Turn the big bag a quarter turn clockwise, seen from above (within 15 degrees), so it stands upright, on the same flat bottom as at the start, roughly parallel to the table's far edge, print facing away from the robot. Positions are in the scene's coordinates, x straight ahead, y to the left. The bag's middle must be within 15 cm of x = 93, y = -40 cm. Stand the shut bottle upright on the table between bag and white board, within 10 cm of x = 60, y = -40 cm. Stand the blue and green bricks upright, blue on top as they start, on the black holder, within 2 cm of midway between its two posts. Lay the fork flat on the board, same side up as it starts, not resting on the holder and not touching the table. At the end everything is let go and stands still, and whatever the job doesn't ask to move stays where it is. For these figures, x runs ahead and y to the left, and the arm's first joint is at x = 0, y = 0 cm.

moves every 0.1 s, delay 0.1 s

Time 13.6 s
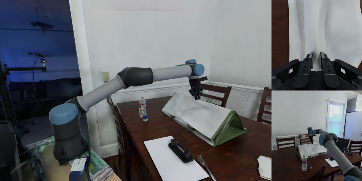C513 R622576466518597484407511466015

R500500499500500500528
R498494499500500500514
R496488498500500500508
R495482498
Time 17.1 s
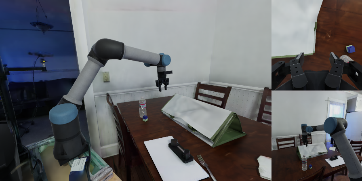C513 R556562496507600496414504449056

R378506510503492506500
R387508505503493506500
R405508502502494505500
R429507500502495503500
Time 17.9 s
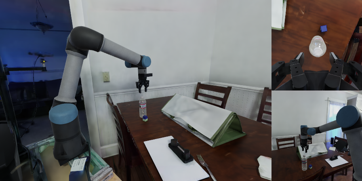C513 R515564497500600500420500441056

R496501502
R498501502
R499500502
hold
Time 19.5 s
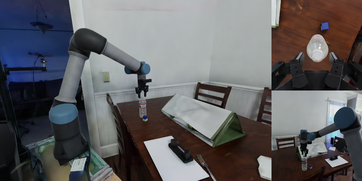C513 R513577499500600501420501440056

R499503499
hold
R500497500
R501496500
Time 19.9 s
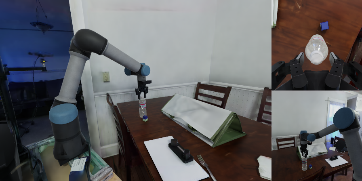C513 R513579499500600500420500440056

R501496500
R501496500
R501497500
R501497500
R501497500
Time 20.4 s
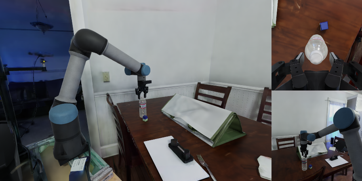C513 R513579499500600500420500440056

R501498500
hold
hold
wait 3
R500500500500500500460
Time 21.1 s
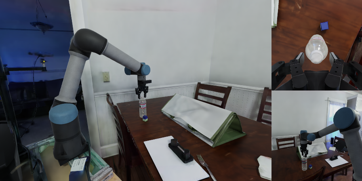C513 R513578499500600500420500440056

R500500500500500500460
R500500500499500500460
hold
R500501500500500500460
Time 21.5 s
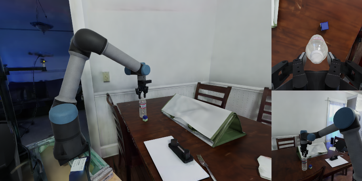C513 R513578499500600500420500440040

R500501500500500500467
R499501500500500500474
R499501500500500500474
R499495500500500500474
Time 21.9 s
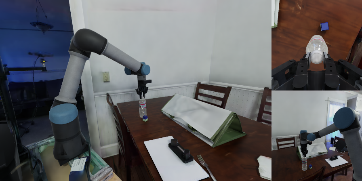C513 R513578499500600500420500440026

R499489500
R499483500
R500478501
R500475501
R500476501
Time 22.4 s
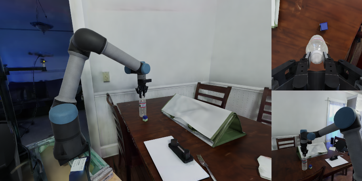C513 R513576499500600500420500440026

R500475501
R500474501
R501473501
R501472501
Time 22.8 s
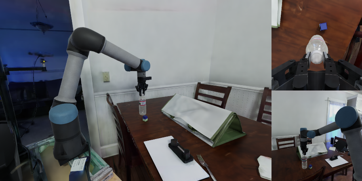C513 R513570499500600500420500440026

R501471501
R501475500
R500480500
R500486500
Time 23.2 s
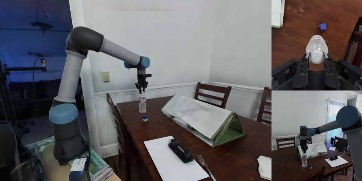C513 R513565499500600500420500440026

R500491500
R501493501
R501495501
R501495501
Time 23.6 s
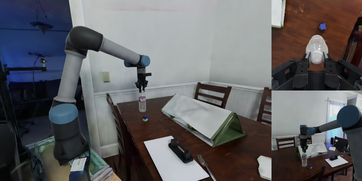C513 R513563499500600500420500440026

R500497500
hold
hold
hold
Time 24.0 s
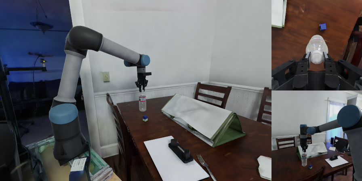C513 R513562499500600500420500440026

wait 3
R510503493500502501490
R535505473500508500490
R571509442500517500490
R607513404500527500490
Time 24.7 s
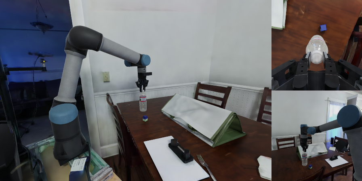C513 R514562498500600500419500441026

R594512414500524500490
R610515382500530500490
R581512408500522501490
R593515377500528501490
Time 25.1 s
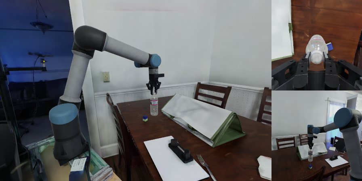C513 R540564475500600500408500460026

R569512403500522501490
R577515374500527500490
R557512402500521500490
R560514381500524500490
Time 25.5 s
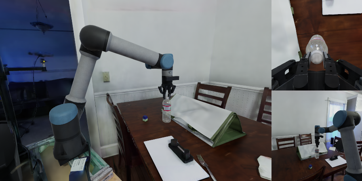C513 R557567453500600500403500478026

R543511410500518500490
R541511402500519500490
R532510416500516500490
R523508437500512500490
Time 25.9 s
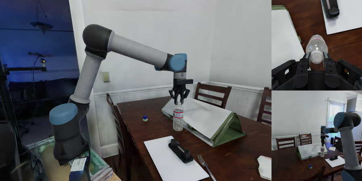C513 R571569426500600500400500497026

R515506459500508500490
R509504477500504500490
R506503488
R504503494
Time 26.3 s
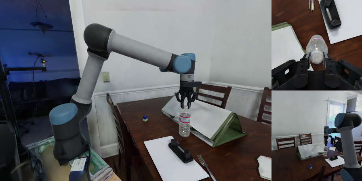C513 R575570414500600500400500505026

R503502497
R502502498
R501501499
hold
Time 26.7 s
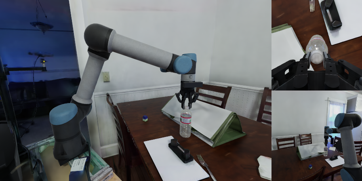C513 R576571413500600500400500506026

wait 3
R500506501
R500519501
R500525501
R499523501
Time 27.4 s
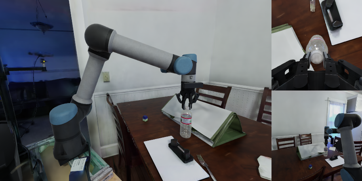C513 R576572412500600500400500505026

R498517501
R498511501
R498506501
R498504501
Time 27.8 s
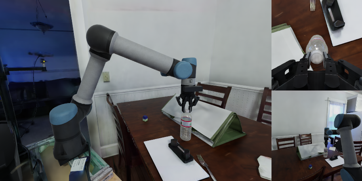C513 R576577412501600500400501505026

R498502501
R499500500
hold
hold
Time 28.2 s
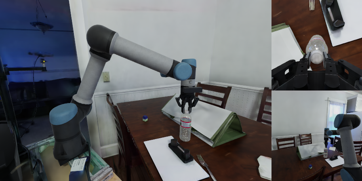C513 R576578413500600500400500505026

R500498500
hold
R500498500
R501498500
R501498500
R501498500
R501498500500500500532
R501499499500500500532
R500499500500500500532
R500499500500500500532
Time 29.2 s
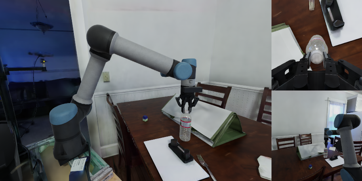C513 R576577413500600500400500505028

R500494500500500500529
R500488500500500500515
R500483500
R499479500
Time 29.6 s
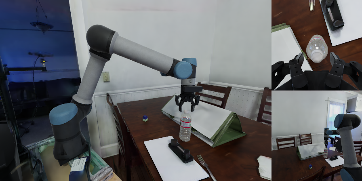C513 R576576413500600500400500505058

R499477500
R499482500
R499488500
R499493500
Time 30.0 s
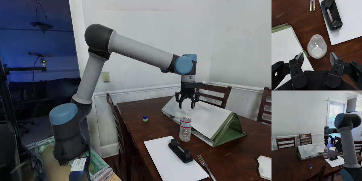C513 R576571413500600500400500505058

R499497500
hold
hold
hold
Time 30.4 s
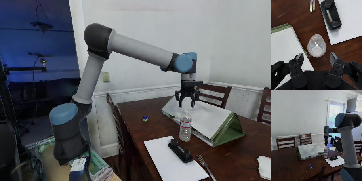C513 R576570413500600500400500505058

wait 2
R496507512500497500500
R482520543500488500500
R460539586500475500500
R430559628500461500500
R436552612500466500500
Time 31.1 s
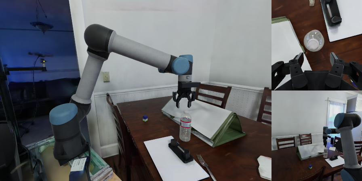C513 R572574422500600500400500496058

R449539583500474500500
R428546594500469500500
R401555609500461500500
R413547592500466500500
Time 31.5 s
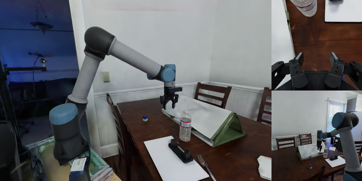C513 R556585447500600500405500470058

R432535568500474500500
R419538567500471500500
R412538565500470500500
R415536558500472500500
